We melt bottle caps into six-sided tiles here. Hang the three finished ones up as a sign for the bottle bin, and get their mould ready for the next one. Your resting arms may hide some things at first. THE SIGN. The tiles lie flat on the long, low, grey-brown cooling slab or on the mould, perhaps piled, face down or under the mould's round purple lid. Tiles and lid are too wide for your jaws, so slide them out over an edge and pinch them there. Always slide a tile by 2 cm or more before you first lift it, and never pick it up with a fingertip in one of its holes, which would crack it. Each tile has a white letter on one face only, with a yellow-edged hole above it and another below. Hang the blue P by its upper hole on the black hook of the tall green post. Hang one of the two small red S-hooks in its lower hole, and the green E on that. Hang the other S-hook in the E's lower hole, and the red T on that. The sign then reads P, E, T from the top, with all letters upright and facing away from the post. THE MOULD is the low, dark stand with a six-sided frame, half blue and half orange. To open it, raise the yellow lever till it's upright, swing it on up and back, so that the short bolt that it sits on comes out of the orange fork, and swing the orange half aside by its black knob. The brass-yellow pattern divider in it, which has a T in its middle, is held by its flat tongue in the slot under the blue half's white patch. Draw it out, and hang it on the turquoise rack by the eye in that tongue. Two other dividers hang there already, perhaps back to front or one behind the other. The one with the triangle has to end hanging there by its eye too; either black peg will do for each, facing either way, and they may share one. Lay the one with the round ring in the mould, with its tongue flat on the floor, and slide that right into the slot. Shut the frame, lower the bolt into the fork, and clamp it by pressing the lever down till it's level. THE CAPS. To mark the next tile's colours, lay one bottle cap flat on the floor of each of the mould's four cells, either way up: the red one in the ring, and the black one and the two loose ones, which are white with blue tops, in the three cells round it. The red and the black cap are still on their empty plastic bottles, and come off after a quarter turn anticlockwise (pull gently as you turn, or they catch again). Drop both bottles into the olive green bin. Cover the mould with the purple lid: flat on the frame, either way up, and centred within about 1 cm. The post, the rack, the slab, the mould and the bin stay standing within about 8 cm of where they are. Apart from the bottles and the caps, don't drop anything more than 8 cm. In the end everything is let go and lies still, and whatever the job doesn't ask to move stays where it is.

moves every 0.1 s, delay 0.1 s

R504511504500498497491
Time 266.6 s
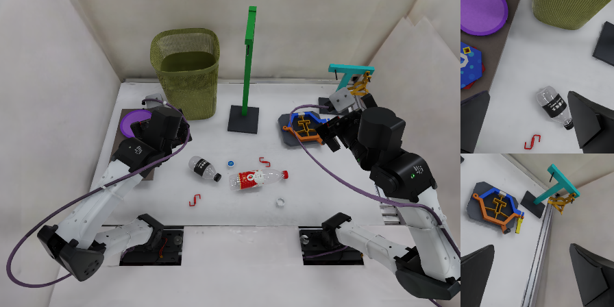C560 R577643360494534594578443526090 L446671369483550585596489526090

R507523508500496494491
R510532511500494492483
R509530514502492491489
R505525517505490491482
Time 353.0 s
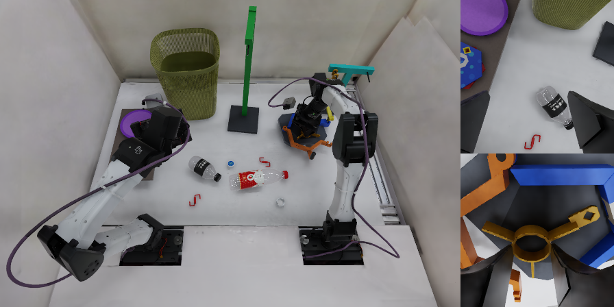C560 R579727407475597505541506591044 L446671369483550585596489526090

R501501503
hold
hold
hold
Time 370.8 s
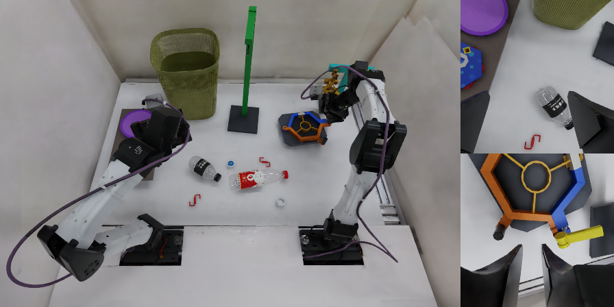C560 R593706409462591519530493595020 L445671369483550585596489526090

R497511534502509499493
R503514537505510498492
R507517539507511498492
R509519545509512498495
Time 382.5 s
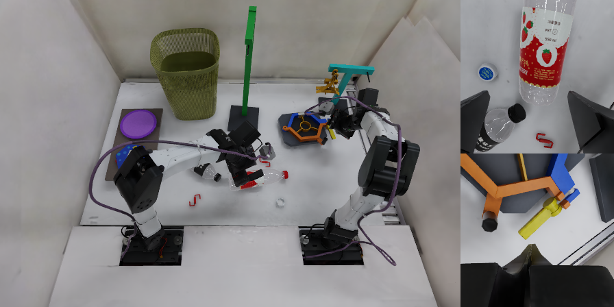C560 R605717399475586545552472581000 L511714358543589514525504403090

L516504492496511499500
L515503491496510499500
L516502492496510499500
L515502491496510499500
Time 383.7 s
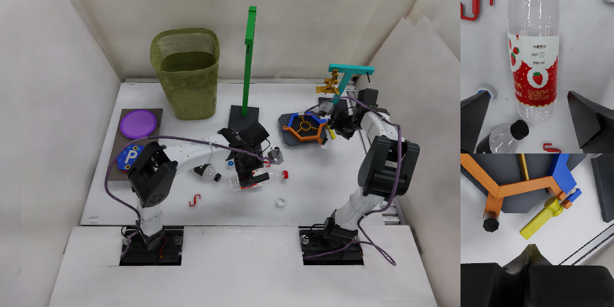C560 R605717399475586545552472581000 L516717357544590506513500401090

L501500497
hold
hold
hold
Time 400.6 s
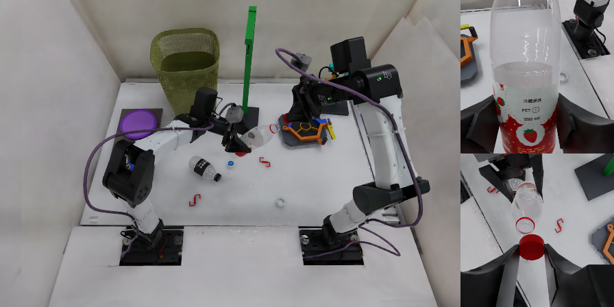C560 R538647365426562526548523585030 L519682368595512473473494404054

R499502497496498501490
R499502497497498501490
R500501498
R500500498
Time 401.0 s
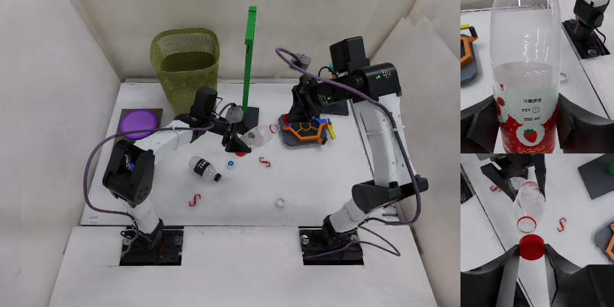C560 R538648365425562523547525585030 L519682368595512473473494404054

hold
hold
hold
hold
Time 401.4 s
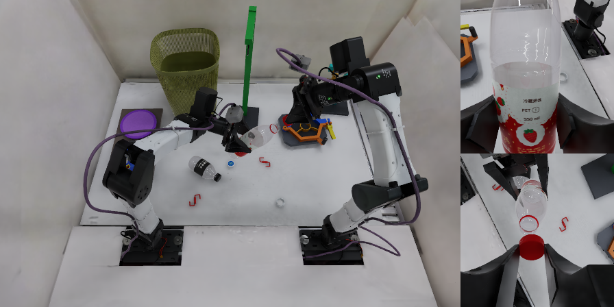C560 R538648364425562522546526585030 L519682369596513473474494404054

hold
R506511509500499497490 L491490507501494499490
R512522517500498494490 L481480514501489498490
R517532524499497491490 L473470519502485496490
R513529519499497492490 L477472512503488496490
R514533518498497491490 L477471508502488496490
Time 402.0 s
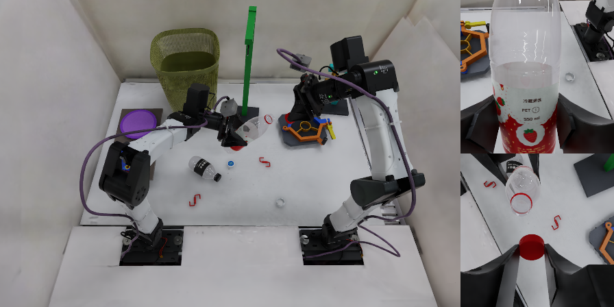C560 R541653370427565521546523586030 L512676376598511486486495401054

R516535518499496490490 L477474508501488496490
R521539523499497488490 L472474511499485496490
R518534519499498489490 L476480509500488497490
R519536520499498488490 L476477510501487496490
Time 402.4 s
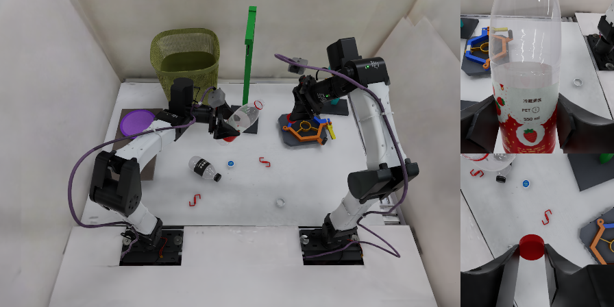C560 R545661376431570518544521587030 L504668380600507499499496400054

R520536520500497488490 L477476510501487496490
R523539524500497487490 L473473513500485496490
R519534520499498489490 L478478509501488497490
R519535522499497488490 L477476511501487496490
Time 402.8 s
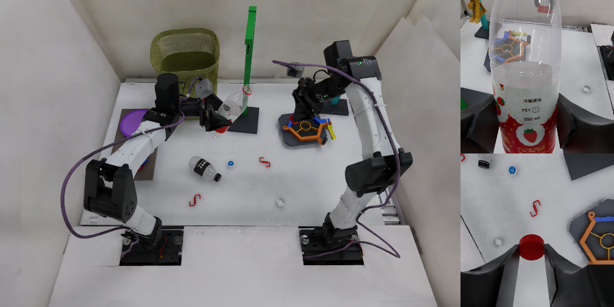C560 R550669382436575515543519588030 L496661385599504512512496401054

R520535522500497488490 L478473512502487496490
R523538526501496487490 L473468516502484495490
R520531521501498489490 L478471512503487496490
R521532521501497488490 L479466515504487496490
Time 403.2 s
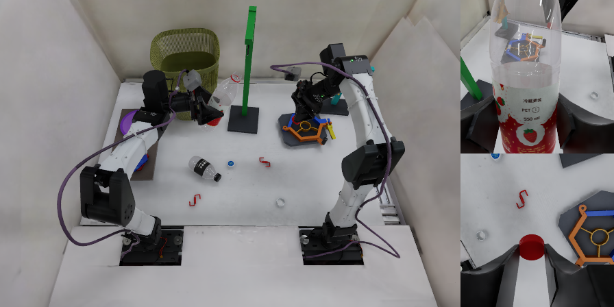C560 R555678388441580512542517589030 L489656390597502525525493404054

R521532522502497488490 L481462517505488496490
R524537525501496486490 L477459522505486496490
R520532521501498488490 L481468518504488497490
R521532522501497488490 L483474520502489497490
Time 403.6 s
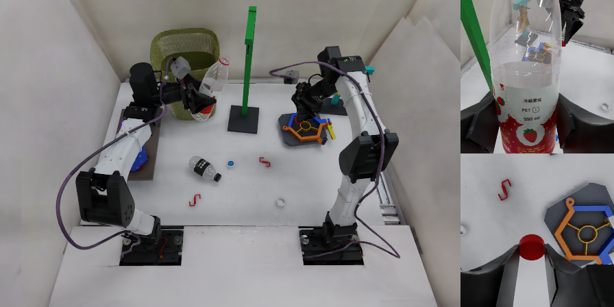C560 R559687394448585510540514591030 L482646396593497537536496407054

R522530523502497488490 L485478521500489497490
R525534527501496486490 L484476526500488497490
R521528522501498488490 L487483521500491497490
R521528523501497488490 L486485521499490497490
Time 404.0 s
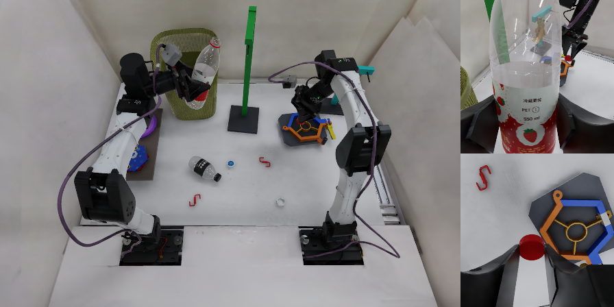C560 R563695400453588508538512592030 L479639402590495543543497410054

R522527522502497488490 L487486521498491497490
R525530526502496486490 L485480525499489497490
R522526520501498488490 L488483519500491498490
R522528520501498488490 L487485519500491498490
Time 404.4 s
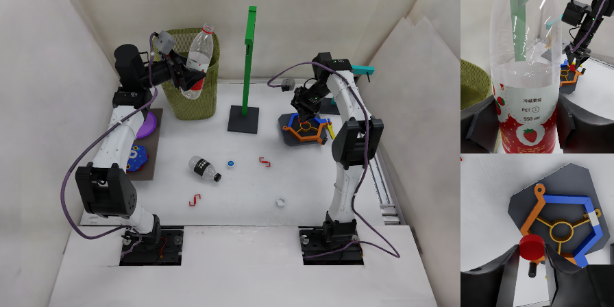C560 R568703406460591507535509593030 L475634408586493550550496414054

R522528521501497488490 L487486520499491498490
R523528524502497487490 L485484523499490498490
R521534520501498489490 L482480527499488497490
R517538512501498490490 L481478529499487497490
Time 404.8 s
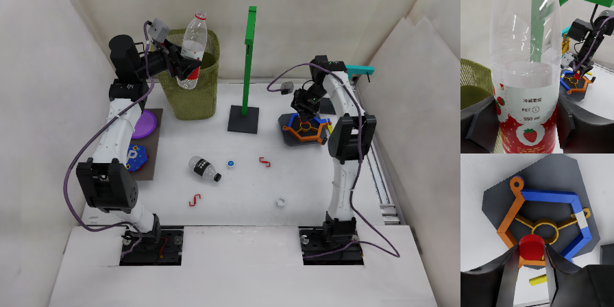C560 R573713413468594505533506594030 L471628415581491557557495418054

R512526505501499493490 L480477532499486496490
R509517501500500494490 L479479534499486496490
R508506502501500495490 L479482534498485496490
R507503501501500496490 L480484534498485496490
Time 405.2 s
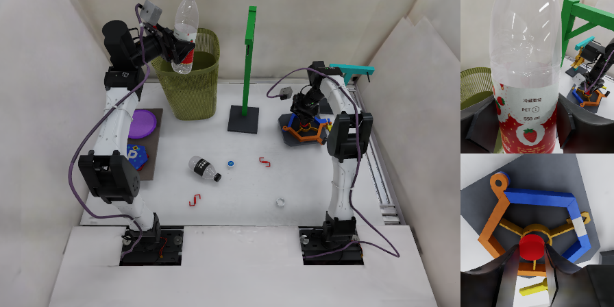C560 R574719415470595506532504595030 L465620425574487566566494425054

R507503499500500496490 L481491539498484496490
R507503498499501496490 L482498543499483496490
R506504497499501496490 L484505542498484496490
R505503496499501497490 L486514543498484496490
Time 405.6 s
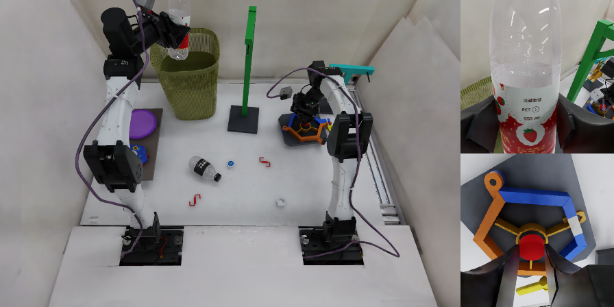C560 R575719415471596507532503595030 L461618435565486574574492433054

R503502496 L489517542499485496490
R501498499 L490516543501484496490
R500495501 L495507531504488497490
R499495501 L499507520505492498490
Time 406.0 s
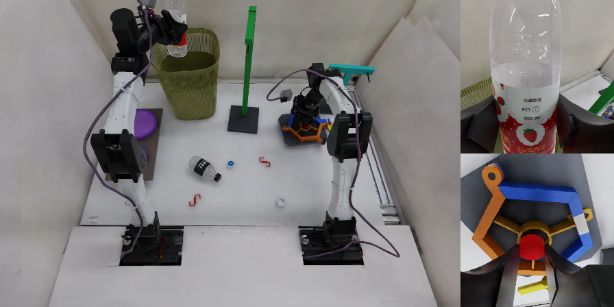C560 R576721414474596505532504595030 L456628449552489585583486447054

R499495501 L501507510507494498490
R499495501 L502511507507495499490
R499495501 L503522507505496499490
R499495501 L504509502506497499536
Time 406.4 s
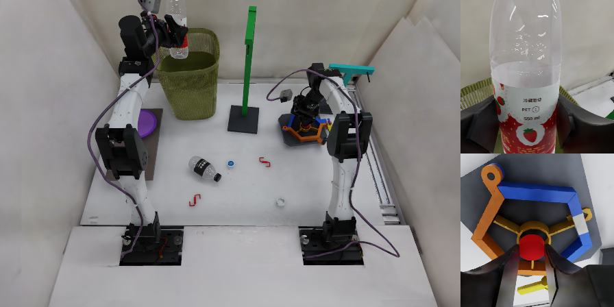C560 R576721414474596505532504595030 L455636453548489587586485451054

R499496501 L505495499507498499536
R499496500 L505486497507499499534
R499496501 L505485496507500500500
R499496501 L506488495505500500500
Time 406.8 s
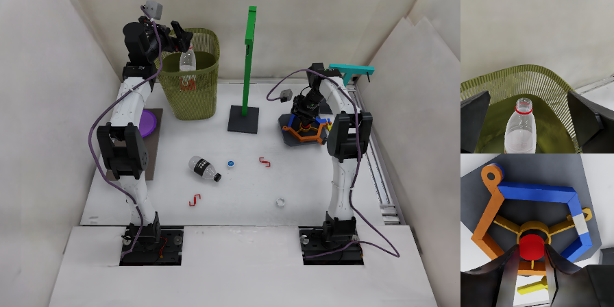C560 R576721414474596505532503595030 L455638454546487588586485452089

R499497500 L506489495505500500500
L505492495504500500500
L503494495
L500493496
